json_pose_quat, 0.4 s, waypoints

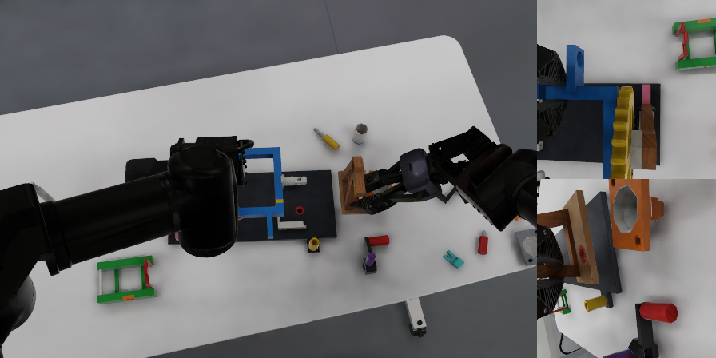R 465 -252 96, 1 80 -60, -98 14 17, 14. L 466 -1 153, 0 0 -100, 99 -14 0, 14. Camera 149 -28 1099, 36 -7 -93, -18 -98 0
{"right": {"position": [0.465, -0.252, 0.096], "rotation": [0.281, -0.558, 0.699, 0.347], "gripper": 0.014}, "left": {"position": [0.466, -0.001, 0.153], "rotation": [0.002, 0.755, 0.656, -0.001], "gripper": 0.014}}

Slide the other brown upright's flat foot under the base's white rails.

{"right": {"position": [0.469, -0.208, 0.073], "rotation": [0.279, -0.560, 0.697, 0.350], "gripper": 0.000}, "left": {"position": [0.467, -0.001, 0.153], "rotation": [0.002, 0.754, 0.656, -0.001], "gripper": 0.000}}
